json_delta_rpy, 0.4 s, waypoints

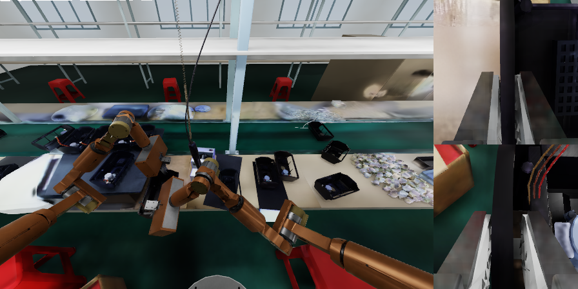R 399 228 222, 4 66 -75, 100 2 7, 9. L 579 235 223, -5 -22 -98, -100 -1 5, 4. Base. Camera 208 -1 741, 73 0 -69, 0 -100 0

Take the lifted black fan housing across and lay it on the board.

{"right": {"position": {"x": -2.0, "y": 2.0, "z": 2.0}, "rotation": {"roll": 0.5, "pitch": 1.1, "yaw": 0.0}, "grip": 0.40}, "left": {"position": {"x": 2.0, "y": 0.0, "z": 0.0}, "rotation": {"roll": 0.0, "pitch": -0.2, "yaw": 0.3}, "grip": 0.00}}
